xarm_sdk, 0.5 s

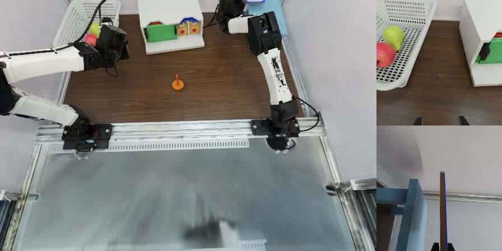R 642 -335 135, 70 -72 -2, 6 2 100, 5. L 317 255 171, 85 12 -51, 13 -99 -2, 30. Camera -291 -23 746, 39 -1 -92, -3 -100 0
right.set_servo_cartesian([642.4, -334.8, 134.7, 91.3, 3.3, 44.2])
right.set_gripper_position(46)
left.set_servo_cartesian([317.1, 255.2, 171.1, -178.1, -59.3, 6.0])
left.set_gripper_position(285)

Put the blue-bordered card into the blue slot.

right.set_servo_cartesian([643.0, -335.1, 148.3, 90.5, 1.3, 43.6])
right.set_gripper_position(0)
left.set_servo_cartesian([317.2, 255.3, 171.1, -178.1, -59.3, 6.0])
left.set_gripper_position(289)
